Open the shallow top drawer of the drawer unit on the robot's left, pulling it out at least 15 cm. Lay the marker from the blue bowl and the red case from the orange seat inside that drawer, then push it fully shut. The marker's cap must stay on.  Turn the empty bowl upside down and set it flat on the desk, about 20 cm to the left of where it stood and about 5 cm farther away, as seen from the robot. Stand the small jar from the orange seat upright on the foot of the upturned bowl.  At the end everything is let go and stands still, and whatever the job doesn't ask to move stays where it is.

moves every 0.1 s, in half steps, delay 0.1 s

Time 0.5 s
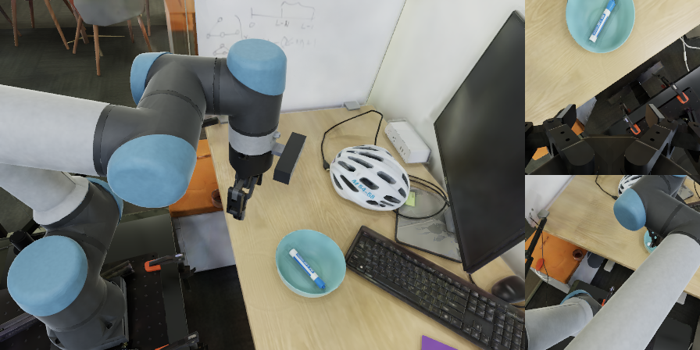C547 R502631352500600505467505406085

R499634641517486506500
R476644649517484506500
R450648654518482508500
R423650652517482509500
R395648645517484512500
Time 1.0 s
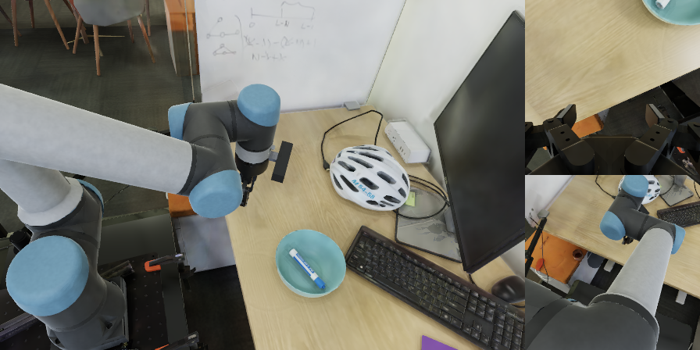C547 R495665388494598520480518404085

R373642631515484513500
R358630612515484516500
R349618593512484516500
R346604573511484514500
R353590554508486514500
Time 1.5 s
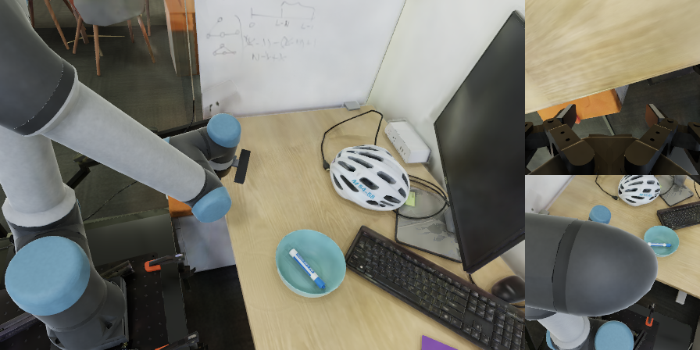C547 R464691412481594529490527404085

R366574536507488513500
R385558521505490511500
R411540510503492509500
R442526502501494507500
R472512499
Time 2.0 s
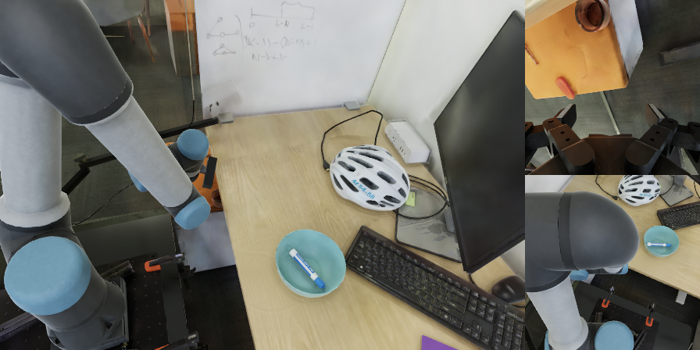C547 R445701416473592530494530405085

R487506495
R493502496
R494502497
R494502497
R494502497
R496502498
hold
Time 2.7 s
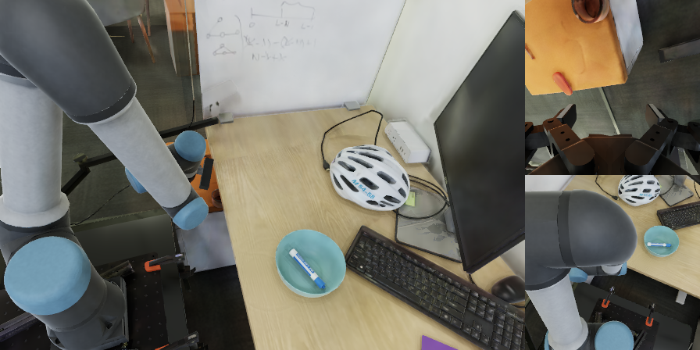C547 R444701416472591530494530405085

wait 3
R493506510503500503500
R476518542505502511500
R451538582509502524500
R422556615512500539500
R396574628514498547500
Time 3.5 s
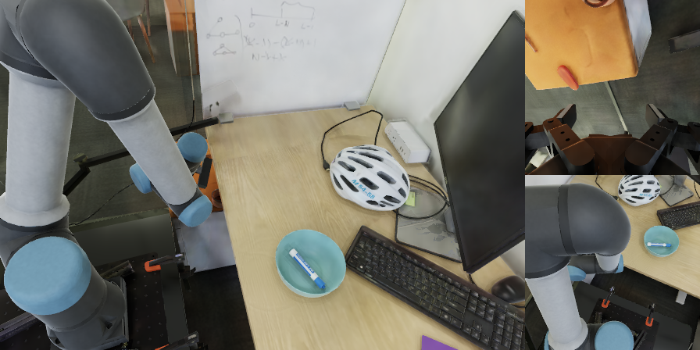C547 R434709431458583535488534407085

R375586624511498553500
R364590606508498553500
R367586581504498548500
R388572553502498540500
R426548529499500525500
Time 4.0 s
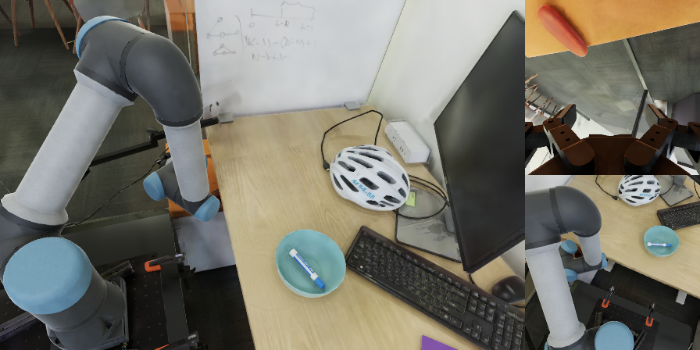C547 R407726450432562538478532408085

R467522512500500511500
R493506504
hold
hold
hold
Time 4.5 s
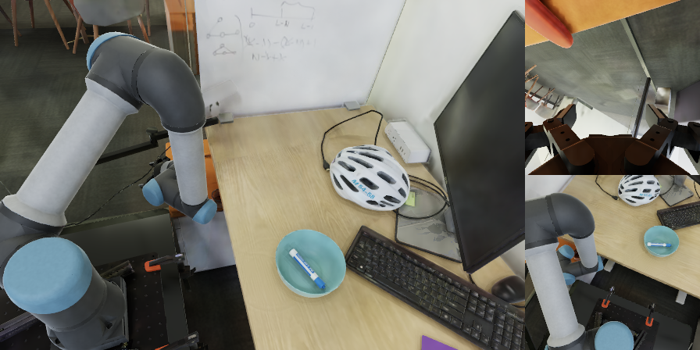C547 R403729451429559538476531408085

R501502507
R497510520499502499500
R488522536497506497500
R479532553496512498500
R468538563496514498500
R460540568496516501500
R450542569497516503500
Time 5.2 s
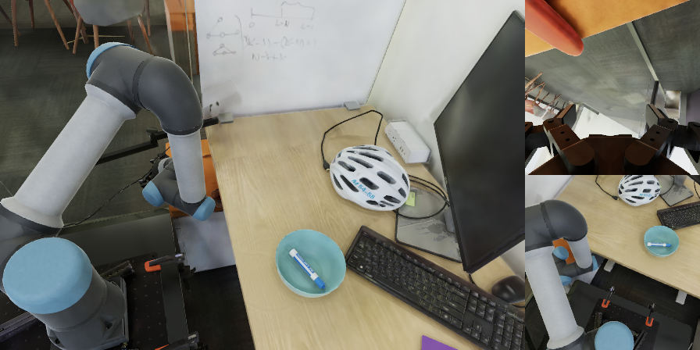C547 R398735462432560542469529409085

R446540565498518504500
R444536558500516506500
R449528545500514506500
R457522533500512506500
R471514519500508503500
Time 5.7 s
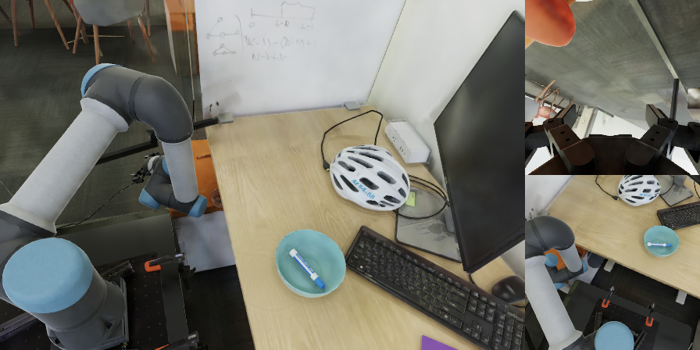C547 R387742475435558550457527414085

R486506508
R497502503
hold
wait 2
R500504500499502499500
R500516497495508494500
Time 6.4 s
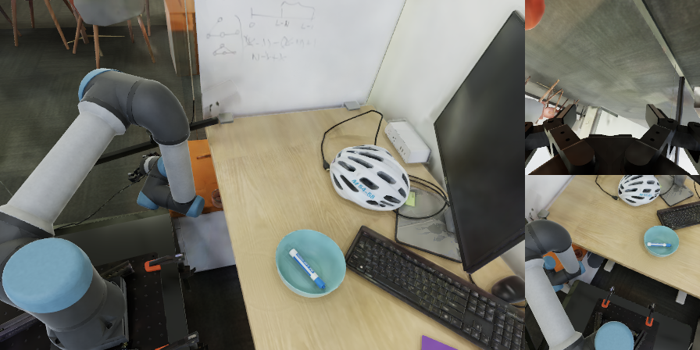C547 R385743476436558551456526414085

R503532494492516488500
R507546493488524481500
R513554490487532477500
R519552488488542476500
R526546484491550476500
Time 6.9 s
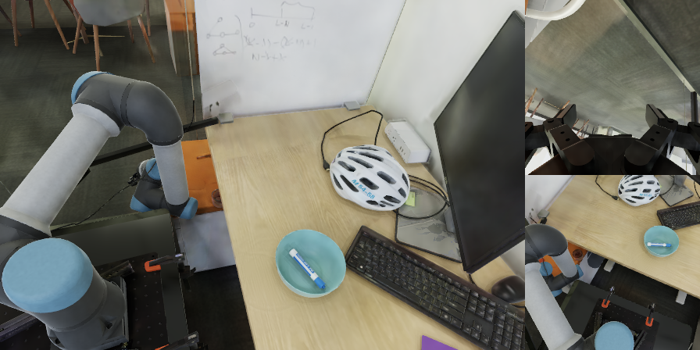C547 R388753474460571558440528425085

R535536481495556477500
R540524479501558480500
R543510476506558483500
R542498474512556486500
R538490473513550488500
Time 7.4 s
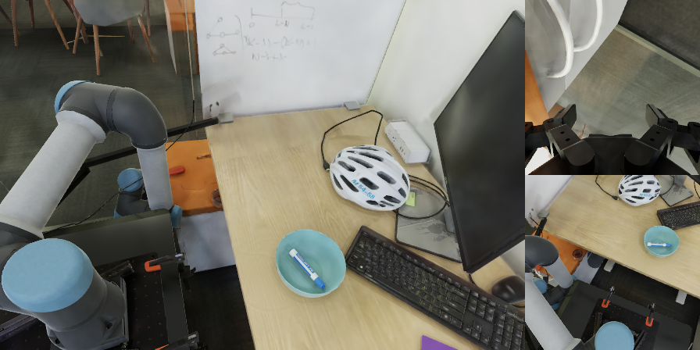C547 R396756471495573569420538454085

R532486473514544492500
R525486477511534495500
R516490482507520499500
R507496490503508500500
R500500494
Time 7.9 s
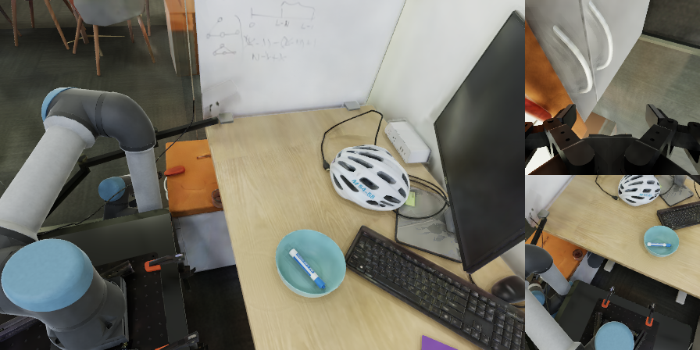C547 R401754466515567573413544477085

hold
hold
hold
hold
R511504495502502493460
R523508492505502485460
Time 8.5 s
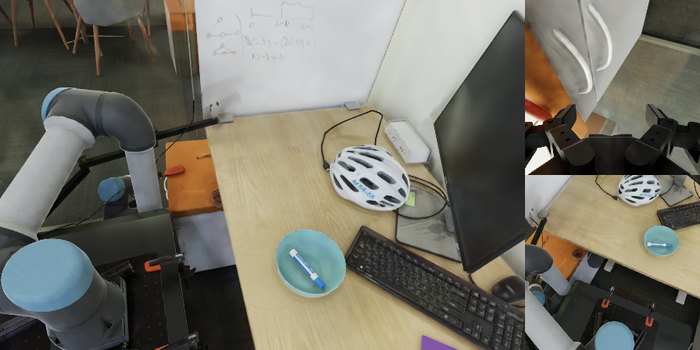C547 R402754466517566573414546478075

R531512490505502479460
R527510491503500480460
R527508491503500480467
R529508490505500479479
R531508490506502478493
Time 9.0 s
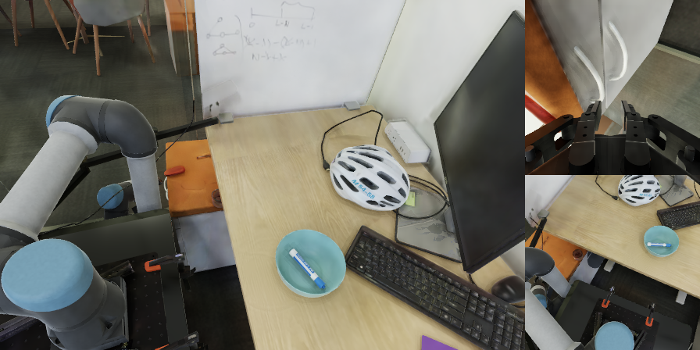C547 R408756464526560575422559480019

R523506492505500485500
R515510505507496490500
R511514517510492493500
R508512517509494495500
R508512517506498497500
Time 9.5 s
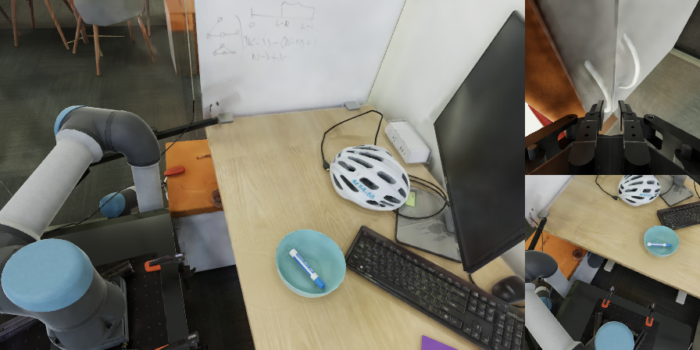C547 R412759465529553580428567482019

R507512519503498500500
R494512514500498508500
R480506502497498514500
R480502497497500514500
R477502496497500514500
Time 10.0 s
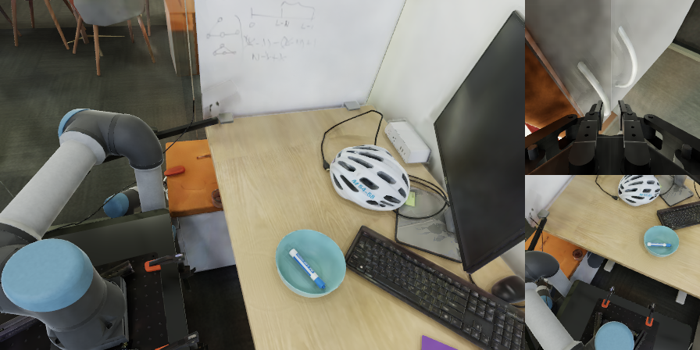C547 R410760466525555580424562481019

R473502495495500515500
R476502495495500513500
R476502495494500514500
R473500495492500515500
R465500492489500521500
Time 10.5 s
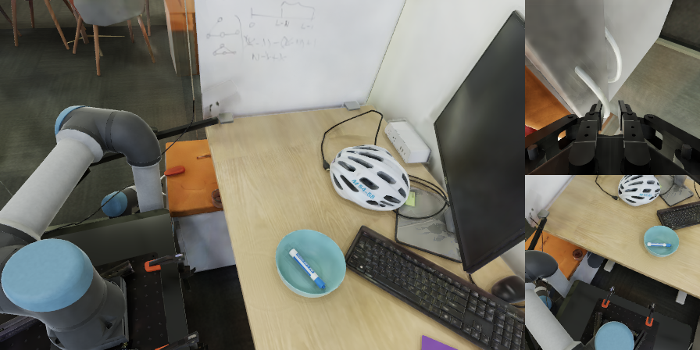C547 R405760465520560578418553480019

R465500492491502520500
R465500492489502521500
R462500492488502519500
R462500492488500519500
R465500492490502515500
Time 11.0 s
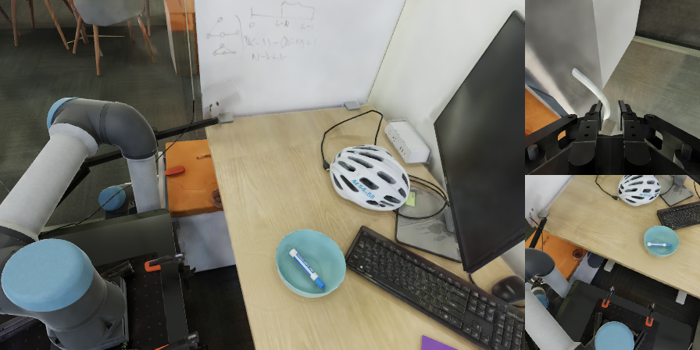C547 R398760463511568573410538478019

R468498492491500517500
R466498490491500517500
R464498490491500517500
R468498492491502514500
R480488491493500507500
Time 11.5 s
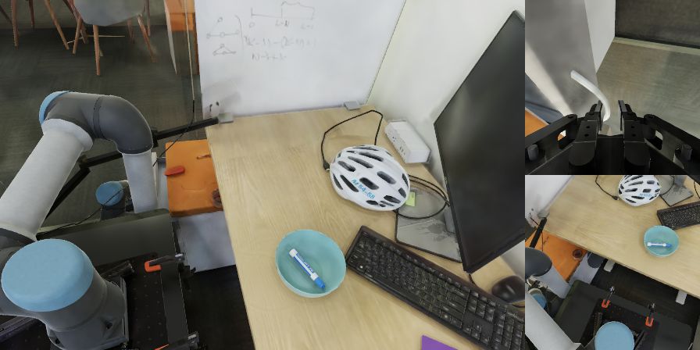C547 R390760461503573568406525477019

R490476490493500501500
R497472491
R504472504500502497500
R514474515504502496500
R519472520509502495500
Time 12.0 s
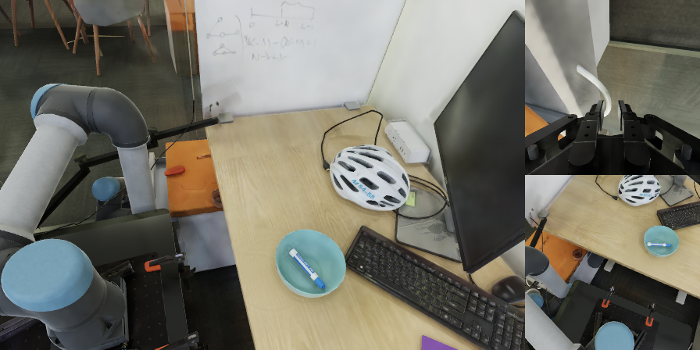C547 R391757460504575566406526477019

R521470522509502495500
R521470522510502493500
R521470522509502492500
R522470523509502492500
R522468523509502495500
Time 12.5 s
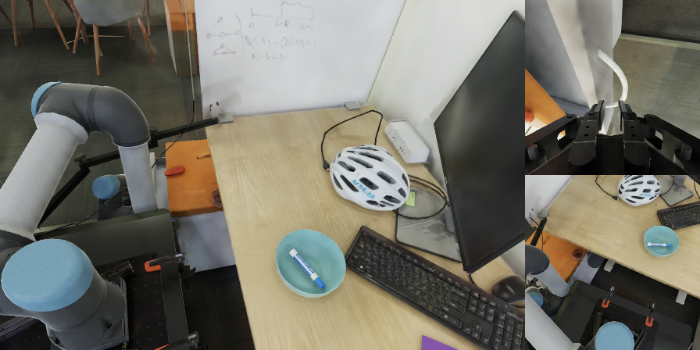C547 R394752463509570570407532480019

R529476522507502493481
R532482519504502493481
R536488518503504492484
R533490515502504493500
R533490515503504492500
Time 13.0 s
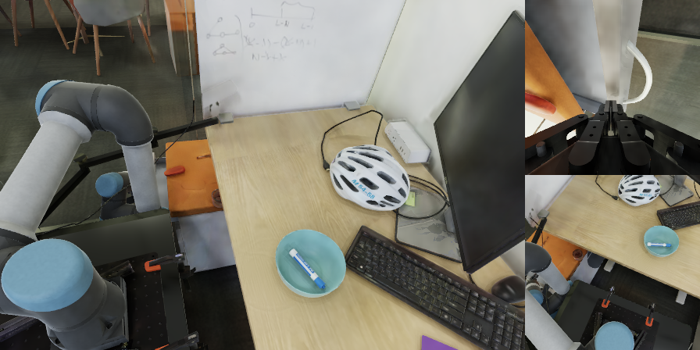C547 R401749466514568572409537483001

R534492512500504492500
R535492514500506492499
R534492512500504492499
R531500509497502491499
R528512507493500493499
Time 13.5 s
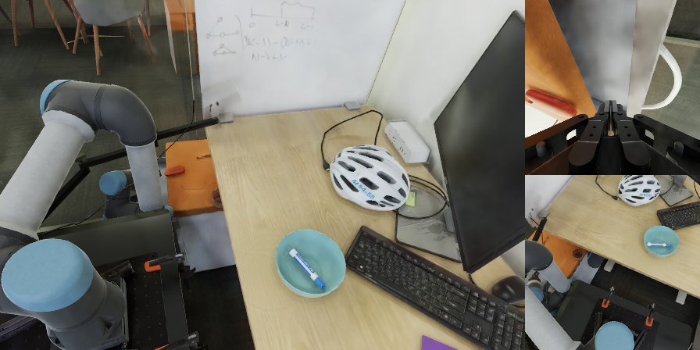C547 R408749468520567571411543485001

R520514503492500497499
R511518503492498500499
R501522501490496504499
R489518500490494507499
R477508496493494510499
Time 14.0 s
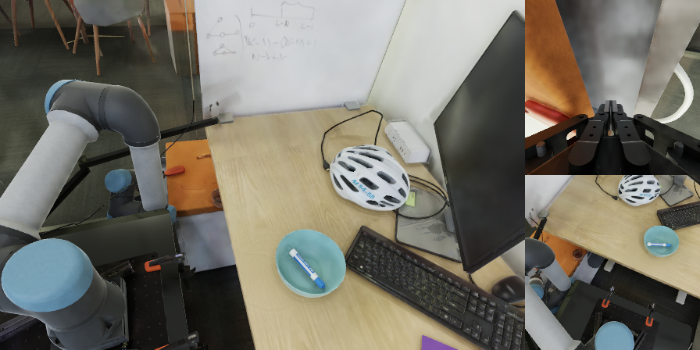C547 R409754468518573566411541480001

R480498499498496507499
R479494501501498507499
R475494499501498507499
R465496495501498507499
R465496495501498507499
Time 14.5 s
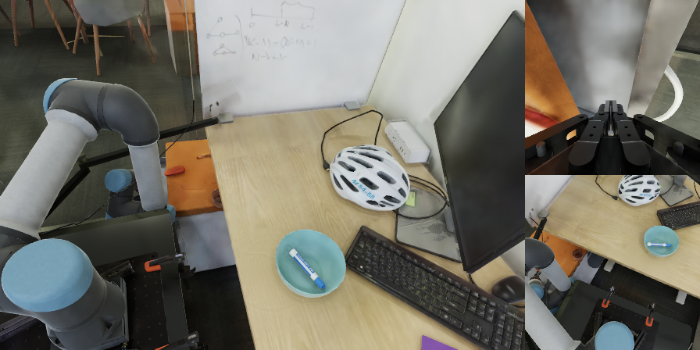C547 R403754467512574566409535478001

R466496493503498509499
R466498493501498510499
R465498492501498510499
R463500493501498510499
R462498492501498513499
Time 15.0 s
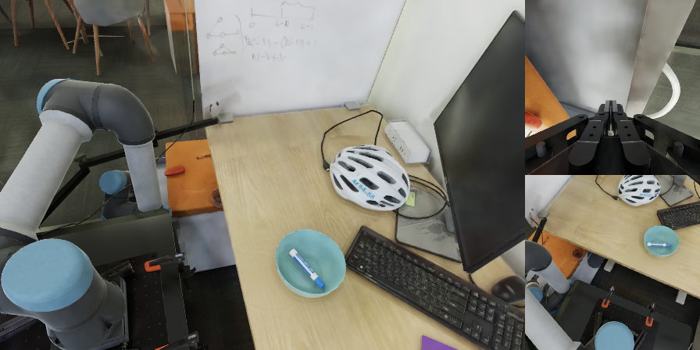C547 R396754465506574567407529477001

R465500492500498511499
R464500490500498511499
R465500492501498510499
R464500490502498511499
R464500490502498511499
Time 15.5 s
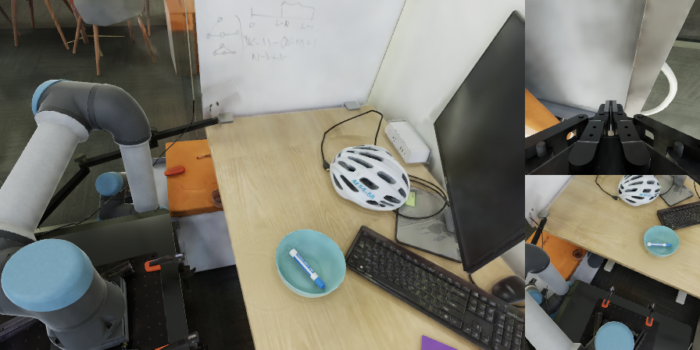C547 R389754464500573568405522477001

R466500490501498513499
R483492499504500507499
R501484507507502502499
R512476513510502499499
R512480510507502499499
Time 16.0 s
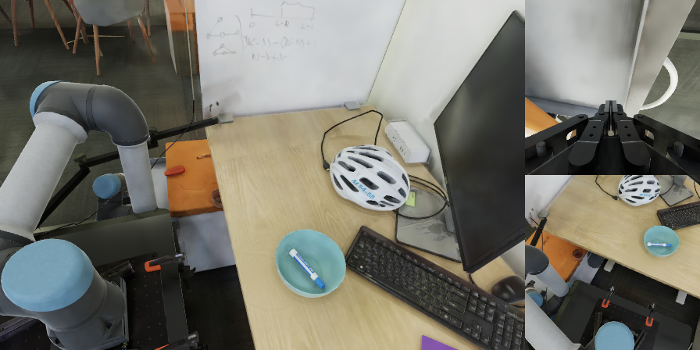C547 R387751464497570571404519478001

R511478514508502500540
R512474519508502500540
R512468524511502500540
R513468526511502500540
R511472520511500500534
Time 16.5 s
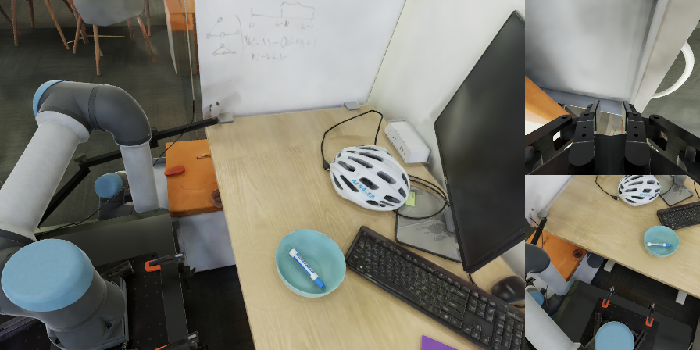C547 R389747467498566575404520480040

R507482513506500500522
R504488507503500500510
R501494504
R503492506
R501494504
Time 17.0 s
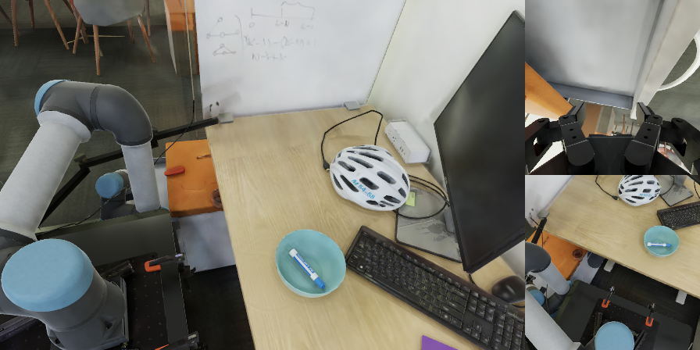C547 R390745468498564577404520481063

R501494504
R501494504
R500496503
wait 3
R521488513506510503500
R561466530517526506500
R578456536521534508500
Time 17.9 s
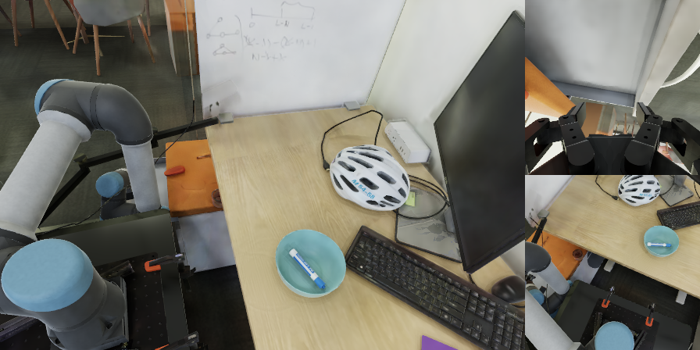C547 R393743470502561579403519487063

R554472523515522505500
R517494506504508502500
hold
R501504499
hold
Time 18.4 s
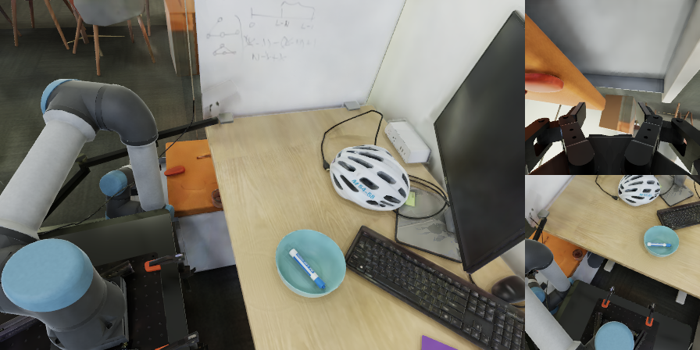C547 R400739474509556582402518498063

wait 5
R511500498501508501500
R543494496505528509500
R581484493512552516500
R609474485519570520500
R617466475525576521500
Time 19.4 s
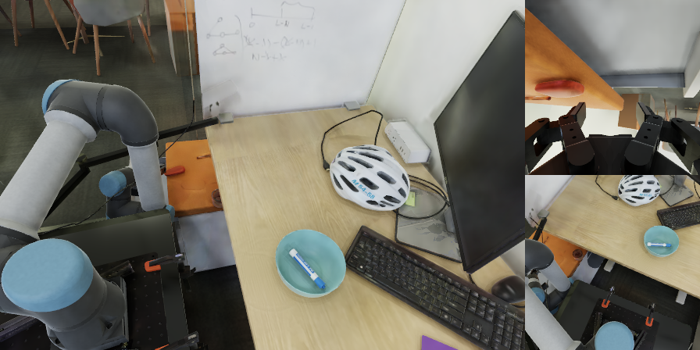C547 R415736472530551581405507531063

R601466471526568519500
R569476477521546513500
R533490488511522506500
R510498496
hold
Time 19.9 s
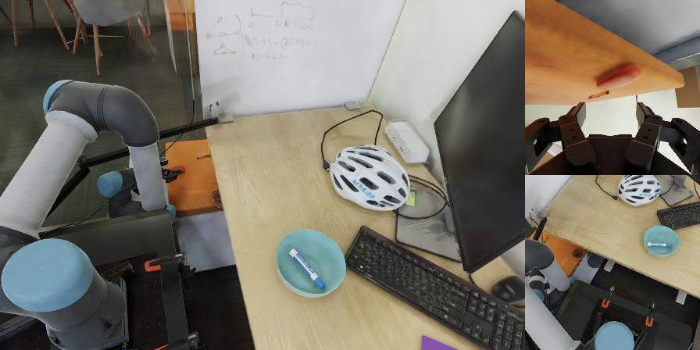C547 R426732468548545575417496555063

hold
hold
R499510501497502503522
R500518503494504505522
R500524503494506508520
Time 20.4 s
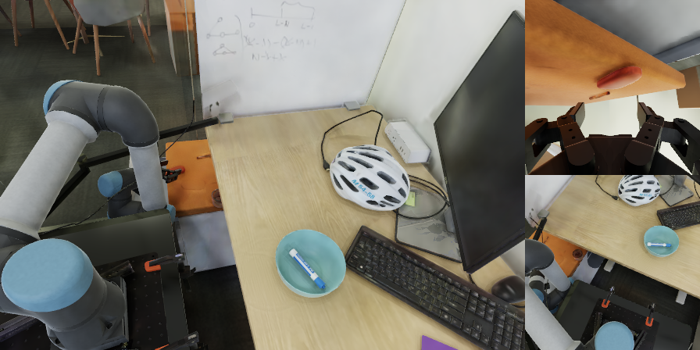C547 R426734468548547574417495556077

R500520503494506508507
R498516504496506507500
R498510504497504503500
R498508504497502503500
R499508501497502503500
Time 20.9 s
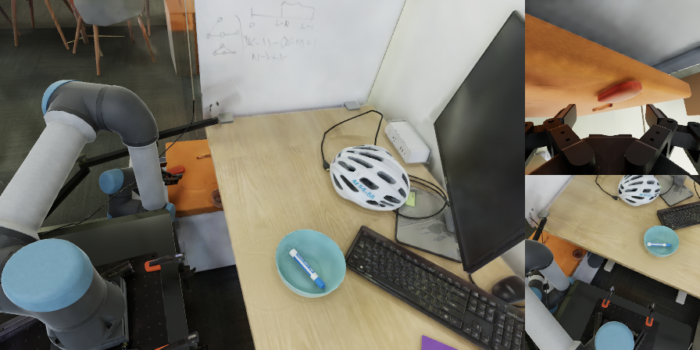C547 R426737469549551571420494560085

R497512500496502504500
R499508501
R499508501496500501500
R499508501496500501500
R499508501494502503500
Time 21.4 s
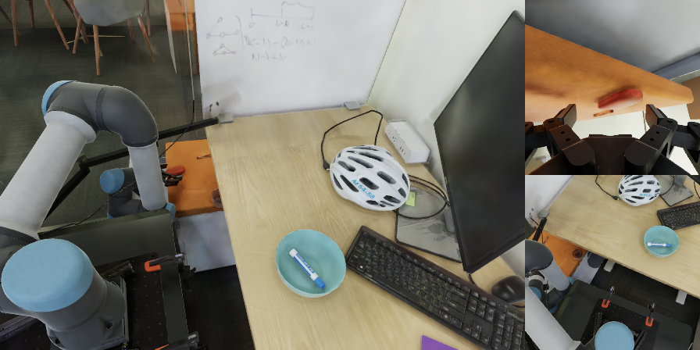C547 R426740468548555568421495561085

R497502503499502501460
R497498503500500503460
R498494504501498501460
R500496503500500500460
R499490499500500500460
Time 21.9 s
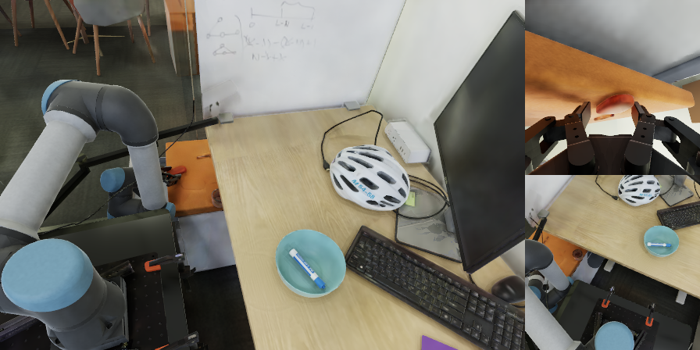C547 R426741467548556567421494562040

R497492506500498500460
R499494499500498500466
R500496503501500499466
R501496501501500501466
hold
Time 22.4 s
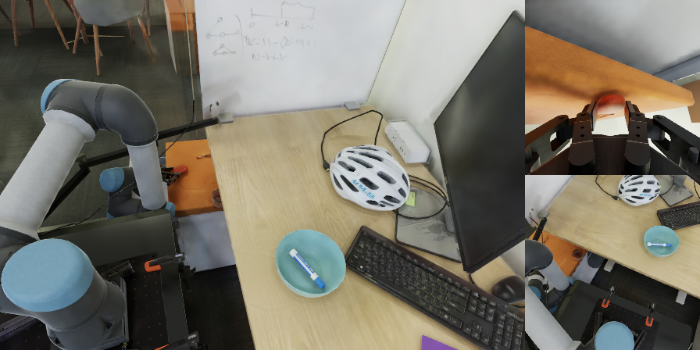C547 R426740468548556568421494561034

hold
hold
hold
R500486503504498496490
R500472503510498493490
R500472503510498493490
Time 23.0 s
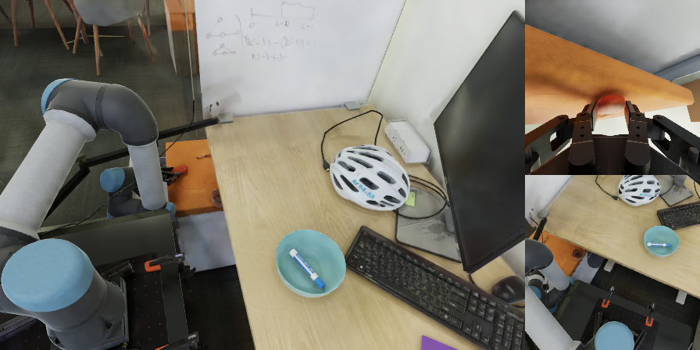C547 R426738468548553569420494560034

R500488500
hold
hold
R500504497
R500504497
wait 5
R491502505497492500490
R470506523497474500490
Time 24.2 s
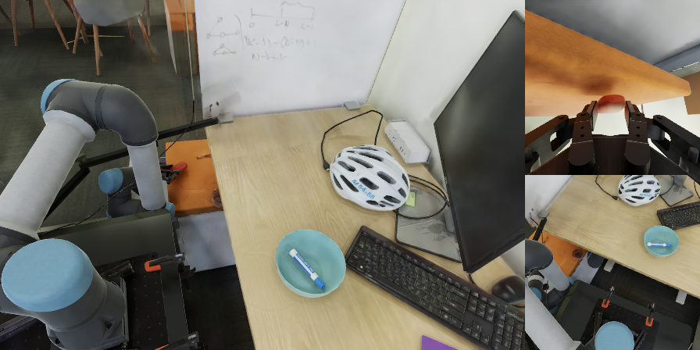C547 R426736468548551571420494559034

R439510543496452498490
R415506555499436496490
R405500551500430492490
R415494538503436492490
R440492524504456493490
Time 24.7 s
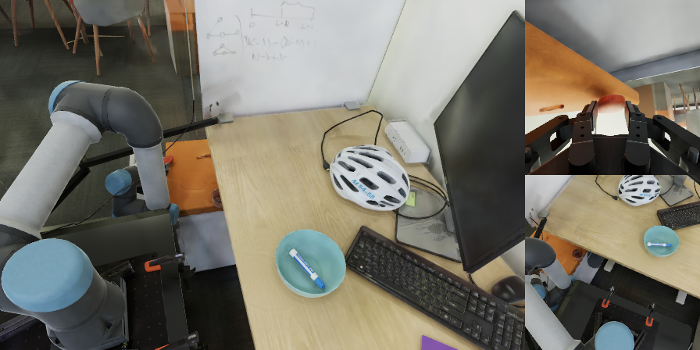C547 R407737478511551585401498514034

R474496511503480497490
R493498504
hold
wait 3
R493520504492494500490
R470566506474484502490
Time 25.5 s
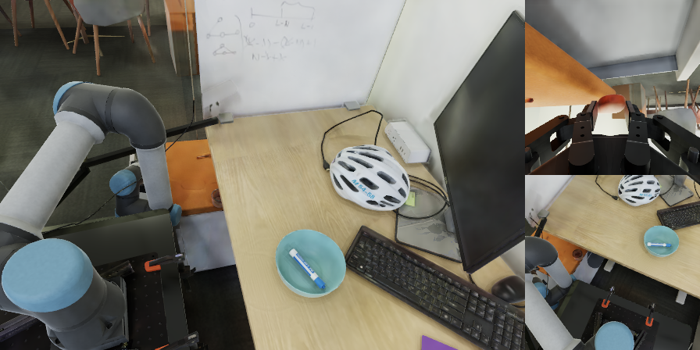C547 R405738479507551586400499508034

R450604506462474506490
R452596501463476507490
R473550498480486505490
R493514498493496501490
R500496503
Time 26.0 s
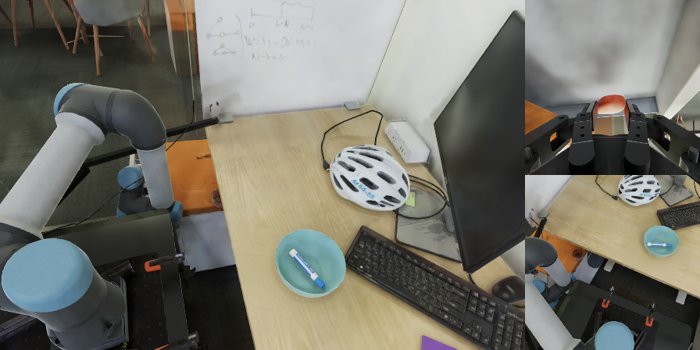C547 R397753480494568573400496495034

hold
R500496503
R500496503
R500496503
R500496503
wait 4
R500506500
R499512501
R497518500500498500490
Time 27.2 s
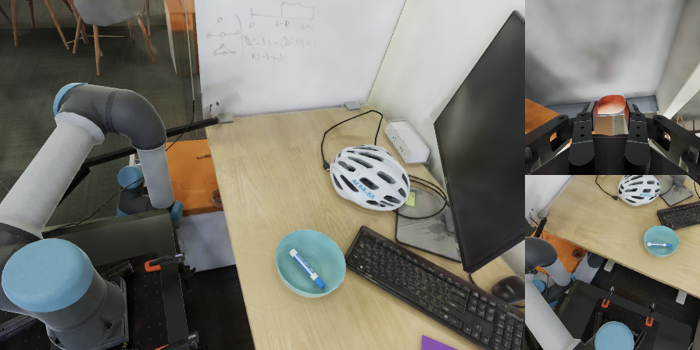C547 R398753480494567574400496495034

R497520497
R499518496
R500518497496500501490
R500518497
R502520496493500501490
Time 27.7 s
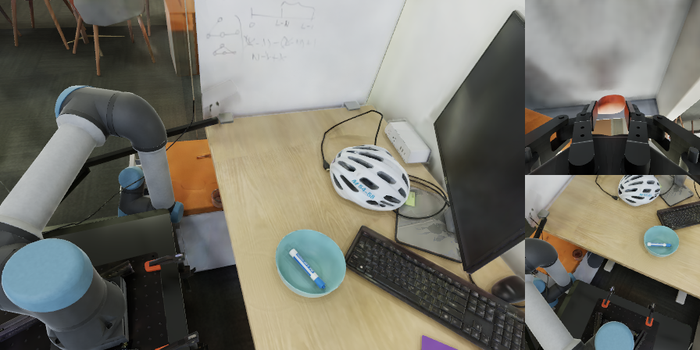C547 R397756481493568573400496494034

R502518496
R502518496
R501514499497500500490
R501512499
R502512496494500500514
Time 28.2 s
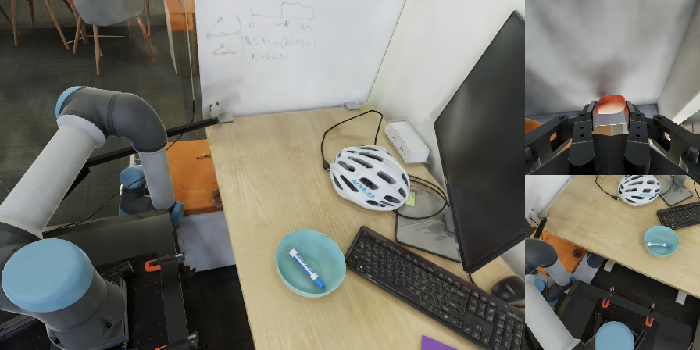C547 R397758481493570571400496494034

R502508496497500500513
R502506496497500500513
R500504497500500500507
R500504497
R500504497
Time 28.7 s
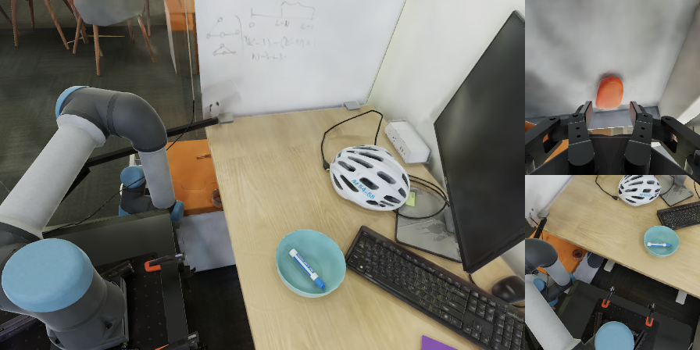C547 R397758481493570571400496494047

R500504497
R500504497
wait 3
R499490496506500500500
R499480493508500500500
R499482493508500500500
R500492497
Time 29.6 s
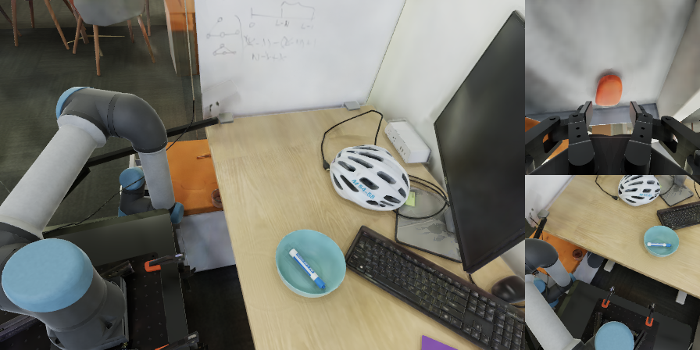C547 R397756480493568573400496494047

hold
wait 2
R499498501499498501500
R492500500496488504500
R480498497491476508500
R471492492488466514500
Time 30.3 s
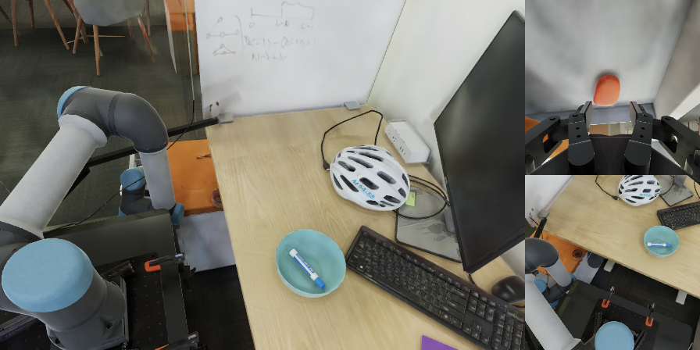C547 R396757479487569571401493488047

R464480488488458519500
R461466482489454527500
R462450478495452532500
R465434475499456537500
R471420475505460537500
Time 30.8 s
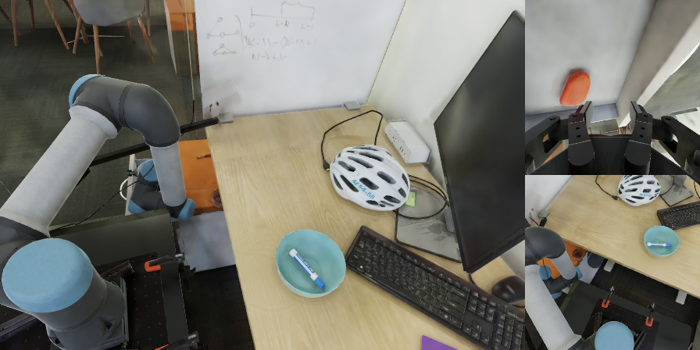C547 R387750474450567555415472457047

R478414480507468537500
R486416485510474534500
R495430491510482529500
R499450496508490517500
R501474499504496507500
